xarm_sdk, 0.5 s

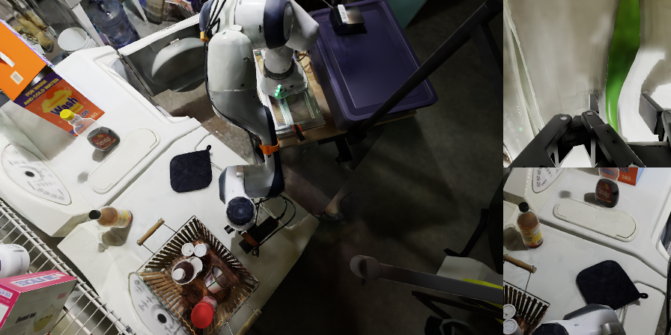R 308 576 12, 1 0 -100, 91 41 1, 42. Camera 289 637 930, -7 -26 -96, -96 26 0
arm.set_servo_cartesian([308.5, 576.0, 12.3, 179.4, 0.5, 114.5])
arm.set_gripper_position(430)

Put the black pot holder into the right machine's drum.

arm.set_servo_cartesian([313.0, 562.2, 75.4, 178.8, -0.3, 116.0])
arm.set_gripper_position(431)
